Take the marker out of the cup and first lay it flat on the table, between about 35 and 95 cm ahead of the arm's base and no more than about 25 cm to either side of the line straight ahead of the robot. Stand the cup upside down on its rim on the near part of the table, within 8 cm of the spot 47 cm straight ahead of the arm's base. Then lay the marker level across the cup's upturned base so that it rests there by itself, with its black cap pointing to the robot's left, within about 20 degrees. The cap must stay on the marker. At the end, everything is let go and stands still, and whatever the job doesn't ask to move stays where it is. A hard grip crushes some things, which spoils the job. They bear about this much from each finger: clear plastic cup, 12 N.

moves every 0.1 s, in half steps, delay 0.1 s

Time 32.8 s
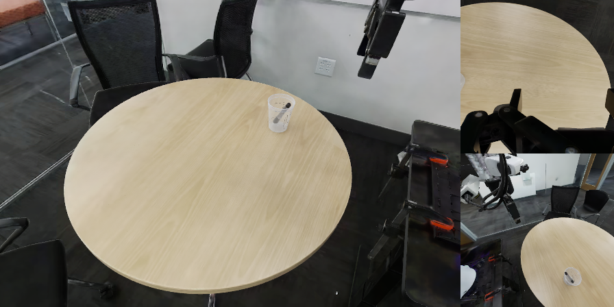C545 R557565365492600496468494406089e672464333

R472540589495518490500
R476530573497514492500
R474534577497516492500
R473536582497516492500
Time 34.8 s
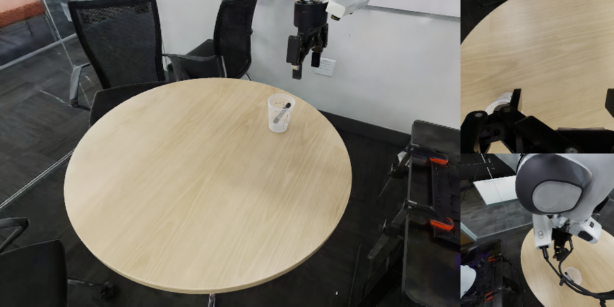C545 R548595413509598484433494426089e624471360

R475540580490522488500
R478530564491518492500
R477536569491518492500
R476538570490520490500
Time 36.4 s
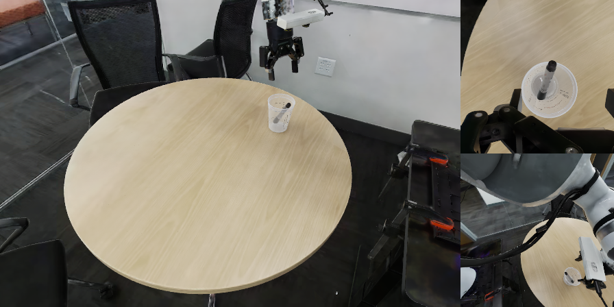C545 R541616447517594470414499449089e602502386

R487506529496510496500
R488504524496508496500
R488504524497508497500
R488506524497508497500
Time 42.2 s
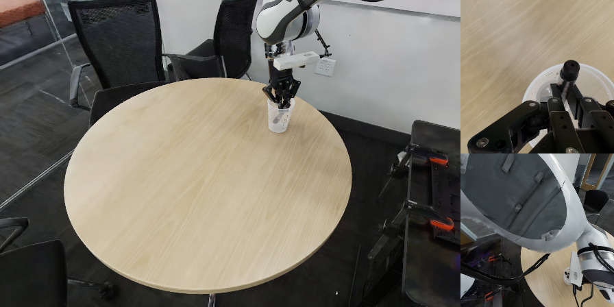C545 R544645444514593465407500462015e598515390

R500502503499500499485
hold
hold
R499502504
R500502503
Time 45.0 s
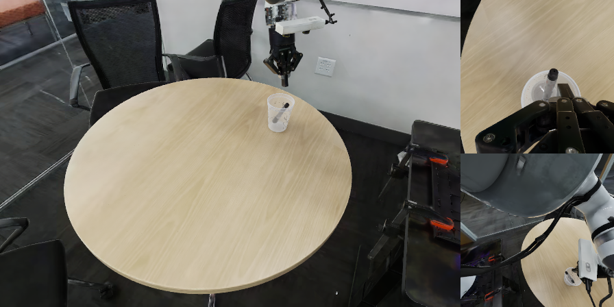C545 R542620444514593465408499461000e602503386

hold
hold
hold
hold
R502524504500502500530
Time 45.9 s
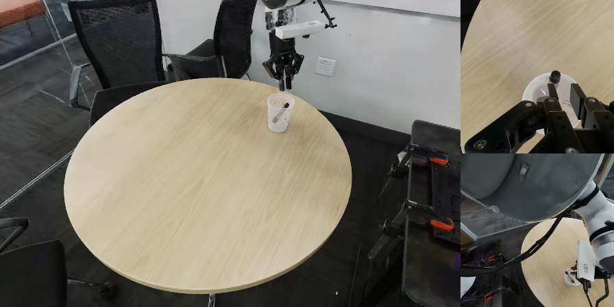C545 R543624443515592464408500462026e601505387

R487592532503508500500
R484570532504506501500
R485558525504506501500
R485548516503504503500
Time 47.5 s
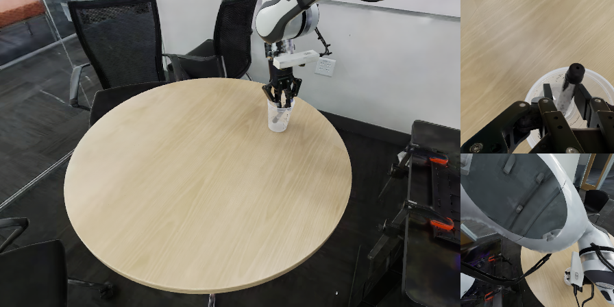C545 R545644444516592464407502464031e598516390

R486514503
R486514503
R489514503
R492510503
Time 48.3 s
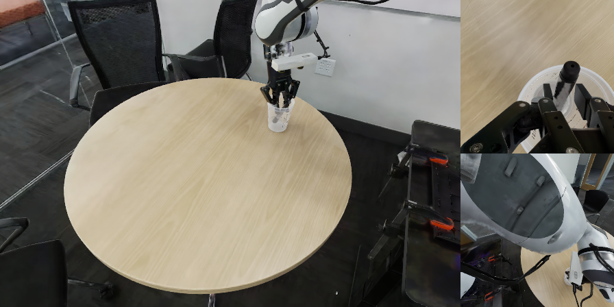C545 R543646444514593465407500464031e598517391

R500502503
hold
hold
hold
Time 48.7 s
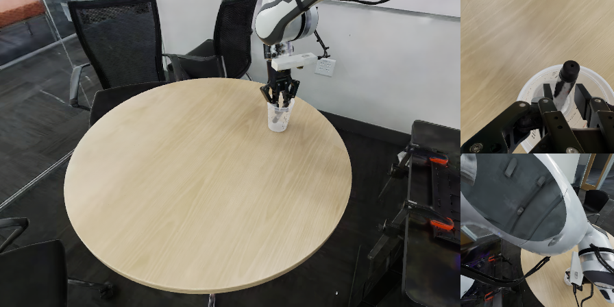C545 R543646444513593465406500465031e598517391

hold
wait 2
R503502500501500499470
R503502500501500499470
R503502500501500499473
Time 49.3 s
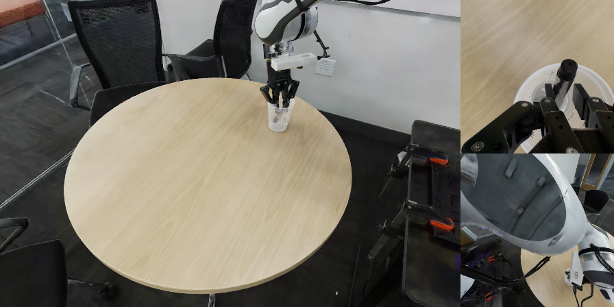C545 R542646444513593465406500465022e598517391

R507504498500500497482
R504502498500500500484
R504502498500500500484
R504502498500500500484
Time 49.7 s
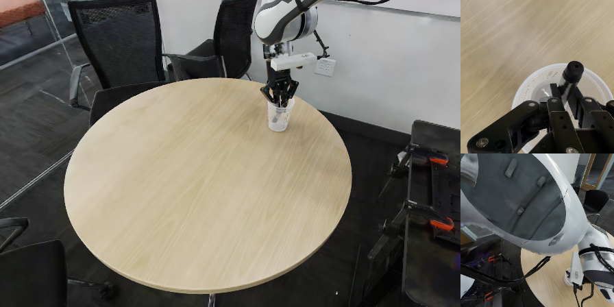C545 R542646444513593465406500465016e598517391

R504502498
R504502498
R504502498
R504502498
R507476493
R508450488
R509410481
R511370477
R510330474
R512352473
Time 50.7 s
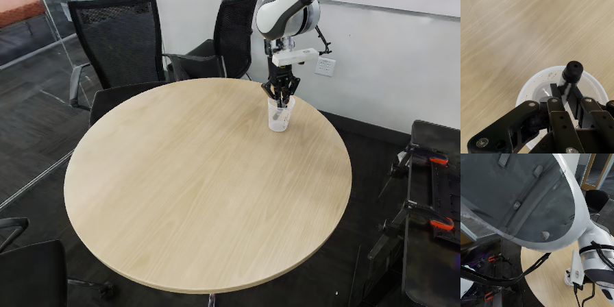C545 R543640444513593465406500465016e599513390

R514342467
R511354456503498500490
R505356445506496503490
R490384425514490508490
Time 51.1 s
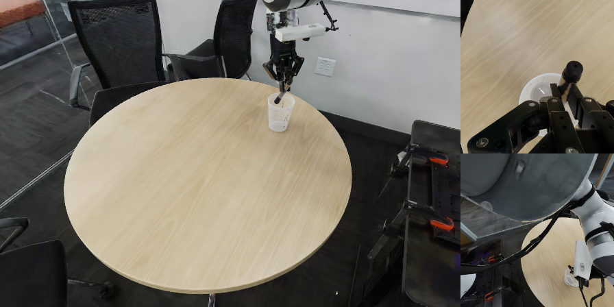C545 R542624443512593466406499465016e602502386

R478412409520488513490
R480440416522488515490
R478466412525488515490
R476480412528486517490
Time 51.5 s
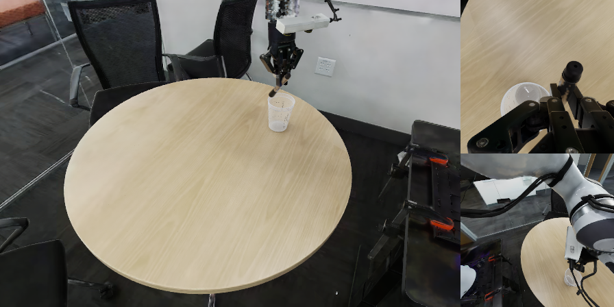C545 R537613434509596474409498460016e606490377

R477484419526488519490
R474492416526488519490
R473498417525488520490
R472502419525488520490
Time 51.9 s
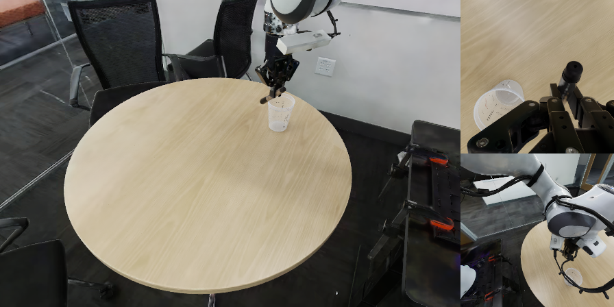C545 R531616423501599490412496452016e607484368

R470510420525486520490
R470516423526486519490
R469520425526488519490
R478508444519492515490
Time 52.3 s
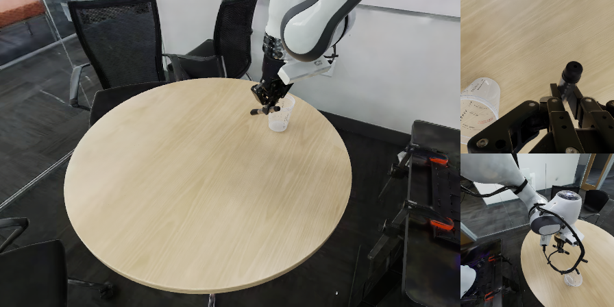C545 R525623412492600503417495445016e605483362

R475514447519492515490
R470520453520490516490
R463532449525488518490
R470524459519492515490
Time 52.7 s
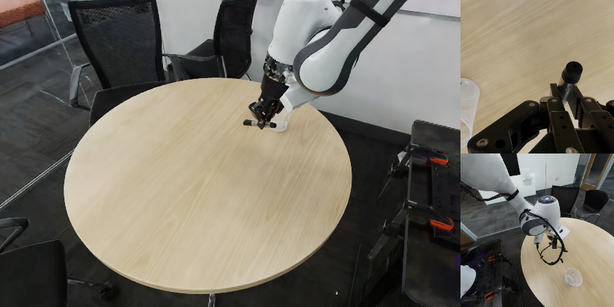C545 R521628403484598512420494440016e602484358

R467528456520492513490
R463528457522490515490
R456532453525490518490
R463524463520492513490
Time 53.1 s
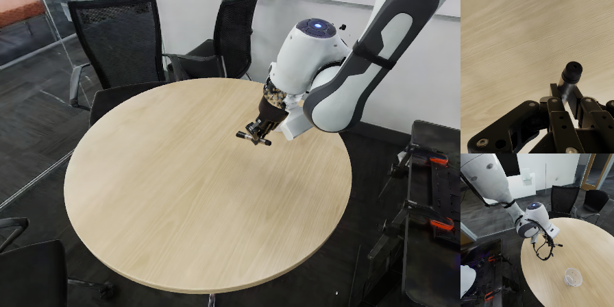C545 R517635394476595520424495435016e595489350

R462528459522492515490
R458530460523490516490
R450534456526490519490
R458526466520494516490
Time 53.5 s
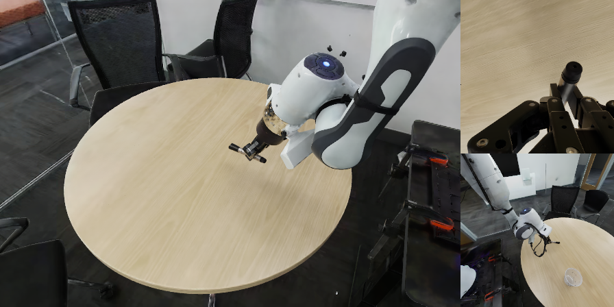C545 R512642386469591528429497430016e588497339

R451528465522492518490
R442530462523492519490
R438532461525492520490
R442526468522494518490
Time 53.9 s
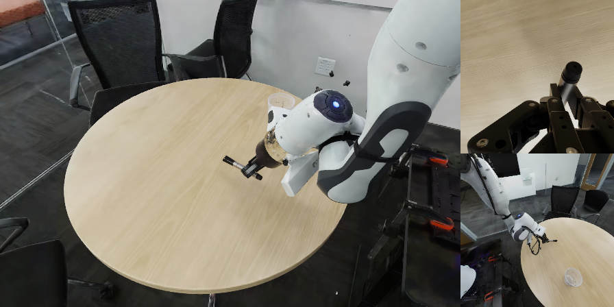C545 R509649379461585534433499426016e582508326

R454528482516496512490
R462528500510498510490
R466512513506500508490
R470508518504502507490
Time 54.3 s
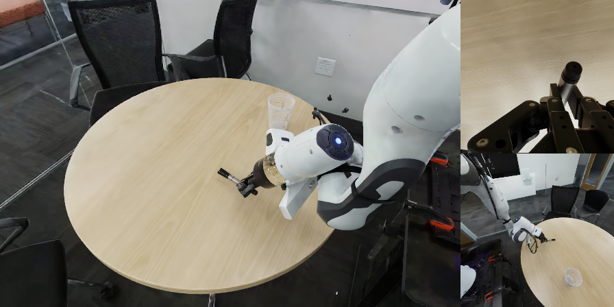C545 R506656373457582538435501424016e580519316

R472508515502502507490
R473502511502502507490
R476502508500502506490
R475504507500504506490
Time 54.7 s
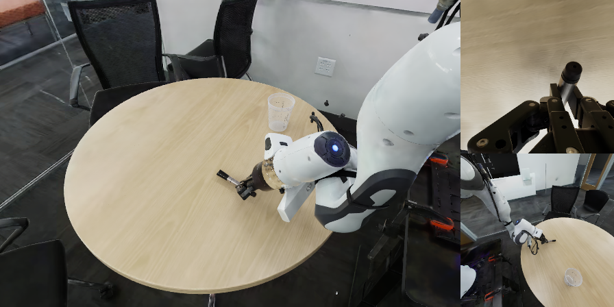C545 R505660375456581539436502423016e579523316

R476500505500504506490
R476500505499504507490
R477502504499502507490
R476502502499502507490
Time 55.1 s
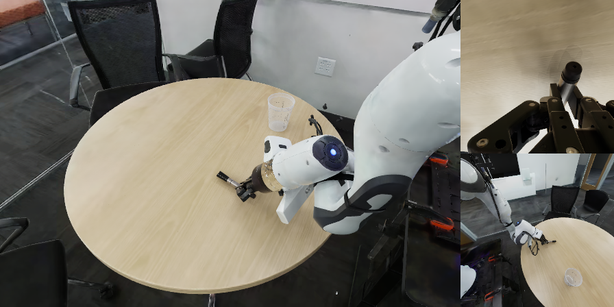C545 R505662375456580540435503424016e578526315

R477502501499502504490
R477498501497504506490
R477496501497504506490
R479496499499504504490
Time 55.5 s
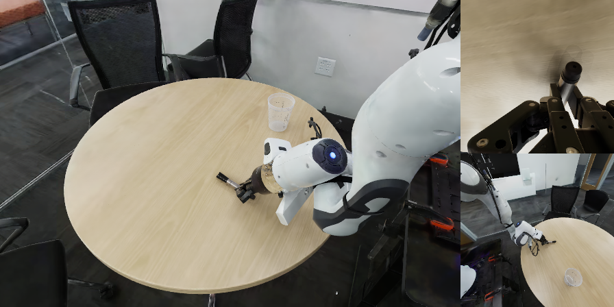C545 R505663375455580540436503424016e578528315

R480496501
R482496499497502503522
R482496499497502503522
R483494498497502503522
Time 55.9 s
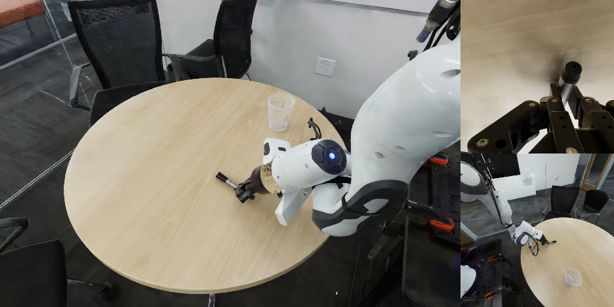C545 R504664376455580540435502424020e578528315

R482494499497502503513
R483492501
R489492500
R496494502
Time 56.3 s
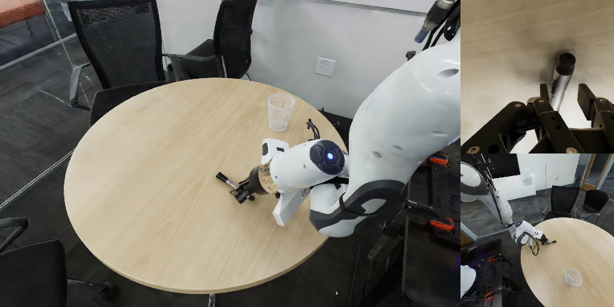C545 R503663375454579540435501424037e578529316

hold
Re503498494
R503498497e503498491
R503498497
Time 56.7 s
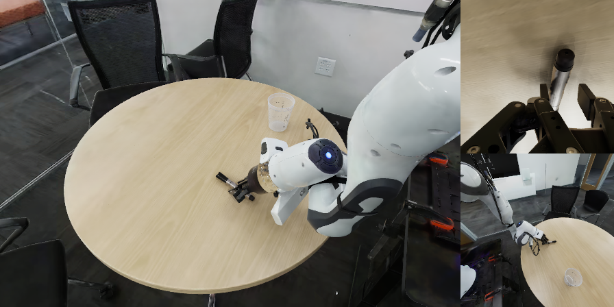C545 R502663376454579540434500425037e577529316

R503496500
R504496501
R504496501
R506496500
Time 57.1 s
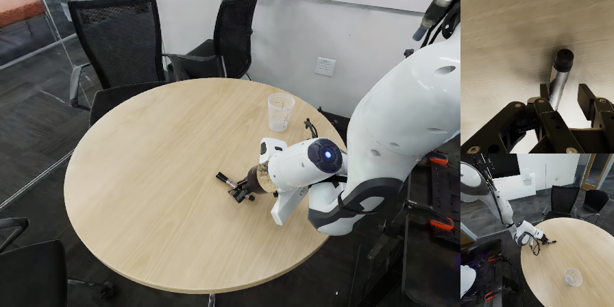C545 R502663376454580539435500424037e578529316

R506498497
R506498497
R506500497
R503500500
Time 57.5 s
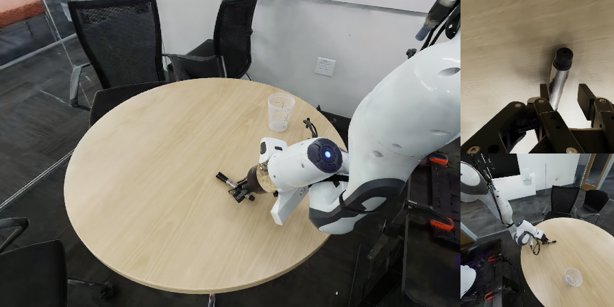C545 R502663375455580540435500424037e578529315

hold
hold
hold
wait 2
R501464501501500499540
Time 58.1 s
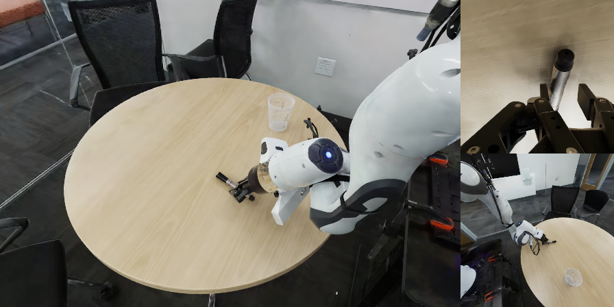C545 R502663375455580540435501424037e578528315

R502428504501498496540
R509424514502492483540
R518432522502484469539
R525448532501480460530
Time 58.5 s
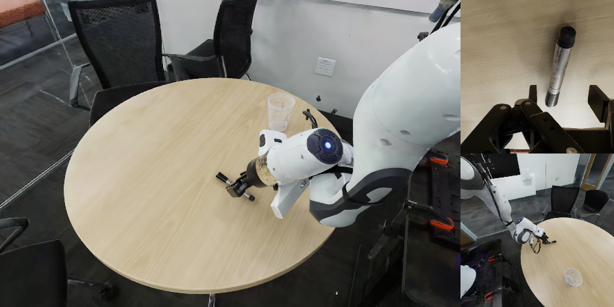C545 R502657377457581540436504423063e579522316

R528460537503476456521
R527468541501474455512
R524472542503474453500
R518472539501472455500
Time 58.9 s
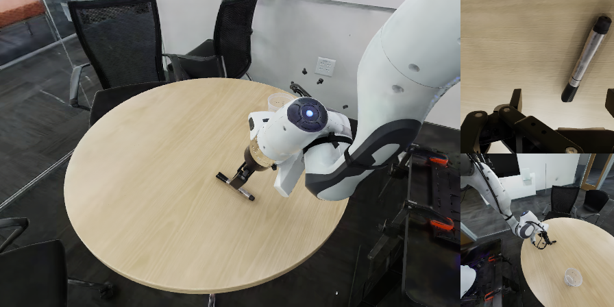C545 R507651383473588539446520418089e582511322

R510474536501472455500
R505476535500472456500
R503478532500472456500
R500482533500472456500
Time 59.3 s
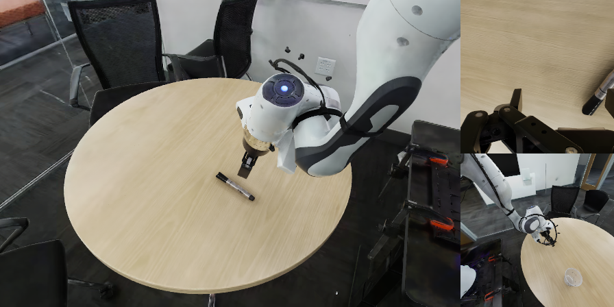C545 R512647390491591539463534413088e584504329

R497482533500472456500
R497486533500472456500
R496488534498472458500
R496492534498472458500
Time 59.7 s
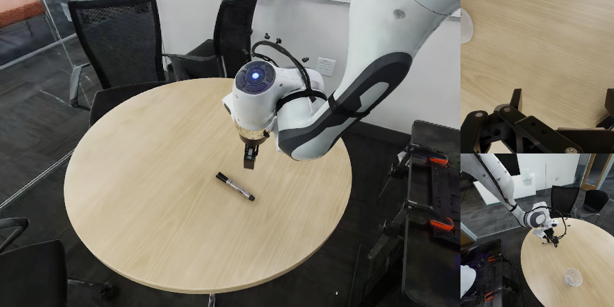C545 R516643397509591542483543411088e584502333

R496496537498472455500
R494502538498472455500
R490512540500472456500
R489522541500472456500
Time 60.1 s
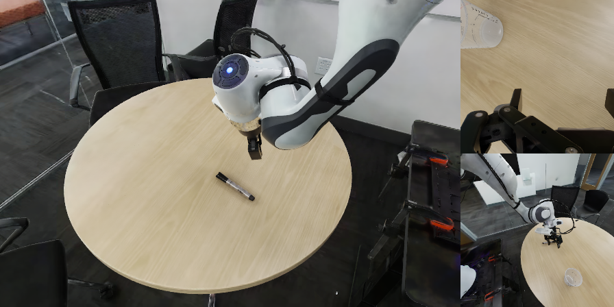C545 R520639402524587544502545411088e584503336

R489530541500472456500
R489538541501472455500
R487540543501472455500
R486544542501472455500
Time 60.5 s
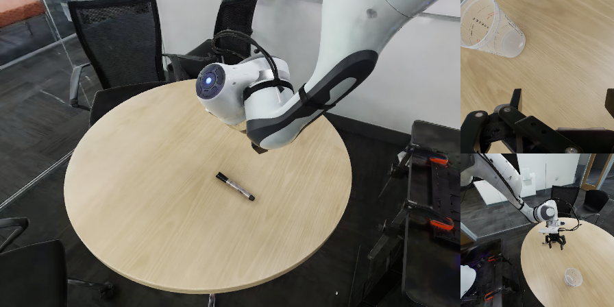C545 R524638409540577550526543414088e580510337

R486546542500472456500
R487548540498472455500
R489548541498472455500
R489548541498474455500
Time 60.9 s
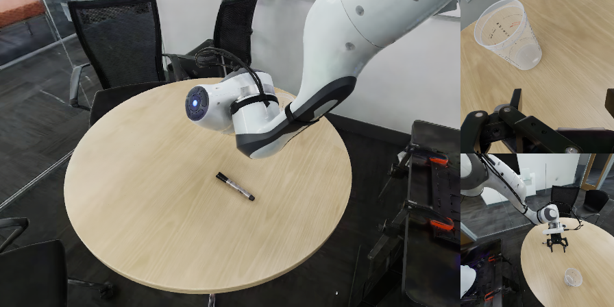C545 R526639416550564558546537419088e576520338

R490550543498474455500
R492550541498474455500
R492552541498474455500
R493550540498474458500
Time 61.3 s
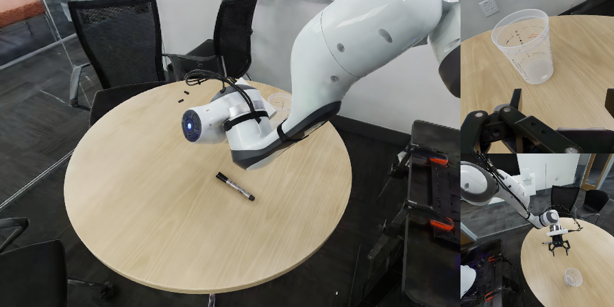C545 R529641423557550565563525426088e574531339

R491548536497476462500
R490544531497480468500
R487540520496486477500
R485538516495488482500
